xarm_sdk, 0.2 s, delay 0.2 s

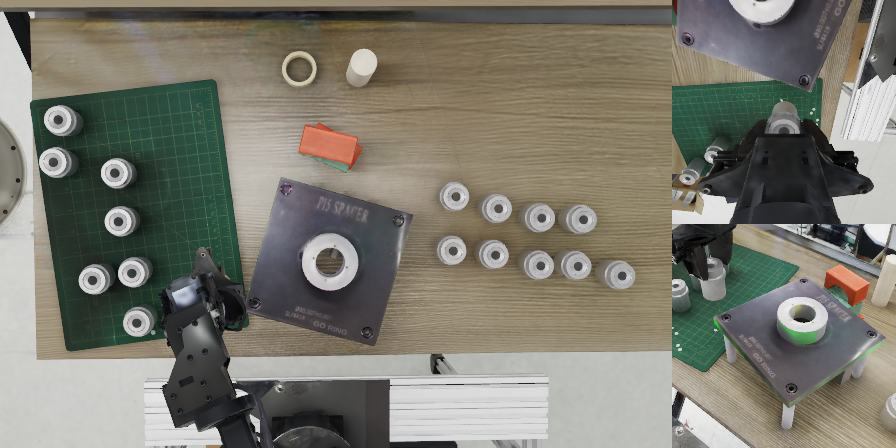R 209 93 142, 1 0 -100, -100 -5 -1, 30. Camera 311 2 866, -5 -5 -100, -1 -100 5
arm.set_servo_cartesian([208.5, 93.2, 141.9, -179.2, 0.2, -87.0])
arm.set_gripper_position(489)

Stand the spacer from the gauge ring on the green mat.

arm.set_servo_cartesian([197.1, 146.6, 106.2, -179.7, 0.1, -83.3])
arm.set_gripper_position(0)
